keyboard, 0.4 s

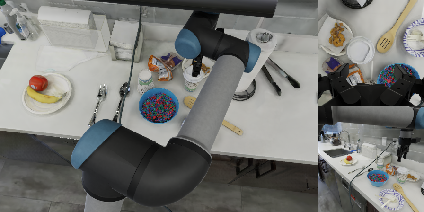R 144 730 561, 0 100 0, -9 0 -100, 85. Camera 950, 0 89 46, 100 0 0

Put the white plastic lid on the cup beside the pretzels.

-
